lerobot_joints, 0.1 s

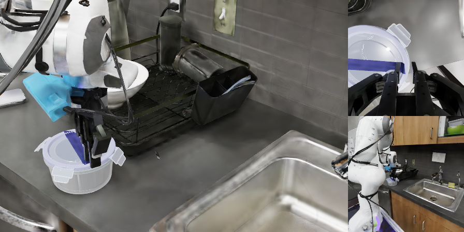R joints 23 16 14 -127 -5 143 54, 434 330 90, -3 1 -100, -24 -97 0, 23. Camera -73 -419 696, 60 62 -50, 72 -70 0
{"j1.pos": 22.6, "j2.pos": 15.8, "j3.pos": 14.0, "j4.pos": -127.5, "j5.pos": -5.3, "j6.pos": 142.7, "j7.pos": 53.6, "grip.pos": 26}

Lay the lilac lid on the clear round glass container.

{"j1.pos": 21.9, "j2.pos": 12.1, "j3.pos": 14.6, "j4.pos": -128.1, "j5.pos": -3.9, "j6.pos": 140.1, "j7.pos": 52.0, "grip.pos": 50}
